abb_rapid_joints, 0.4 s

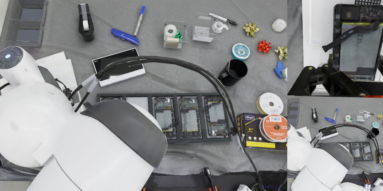R joints 59 43 -13 -105 14 146 106, 439 461 38, 0 0 -100, 94 35 0, 76. Camera 154 182 899, 35 -7 -93, -1 -100 7
MoveAbsJ [58.8,43.3,-12.6,-104.8,14.0,146.3,105.5], vmax, fine, tool0;
g_MoveTo 75.8;

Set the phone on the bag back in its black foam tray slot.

MoveAbsJ [55.2,31.8,-11.8,-118.4,10.5,149.2,87.7], vmax, fine, tool0;
g_MoveTo 36.2;
